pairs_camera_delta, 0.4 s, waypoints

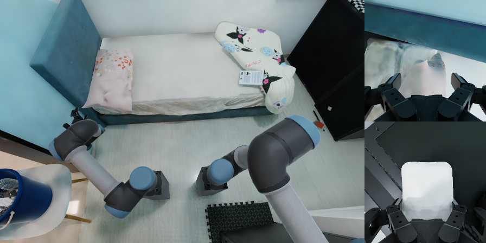R 626 592 588, 21 56 80, -53 75 -38, 69. L -802 -74 1328, -13 -73 67, -31 -61 -73, 85. Camera 1231, -1 -46 -89

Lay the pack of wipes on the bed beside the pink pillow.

R: position x=-29 y=-62 z=-53 rotation rx=+0.0 ry=+0.4 rz=-0.2 grip=-40 | L: position x=+0 y=+0 z=+0 rotation rx=-0.1 ry=-0.1 rz=-0.6 grip=+1
